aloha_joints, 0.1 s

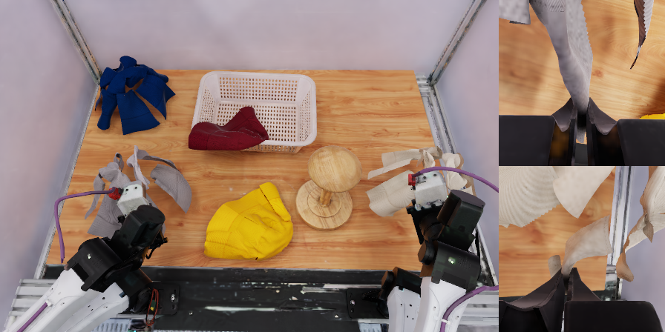R joints -23 24 37 -53 -4 -36, 156 -381 155, 72 -23 -65, 8 -91 41, 6. L joints -41 21 27 -54 -33 -43, 156 263 105, 77 4 -63, 18 -97 16, 7. Camera -170 13 951, 51 3 -86, 2 -100 -2
[-0.721, 0.371, 0.469, -0.943, -0.576, -0.750, 0.08, -0.393, 0.422, 0.645, -0.932, -0.064, -0.631, 0.07]

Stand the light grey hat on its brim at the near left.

[-0.696, 0.384, 0.467, -0.982, -0.690, -0.744, 0.00, -0.393, 0.422, 0.645, -0.932, -0.064, -0.631, 0.00]
